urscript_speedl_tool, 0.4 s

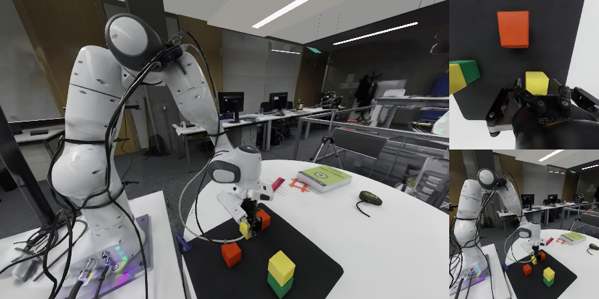R 74 509 419, 0 100 -3, -51 2 86, 77. Camera 540, -1 37 93, 100 3 0

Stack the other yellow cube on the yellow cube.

speedl(in_tool([0.000, 0.000, -0.003, 0.00, 0.01, 0.00]), a=5)
rq_move(144)
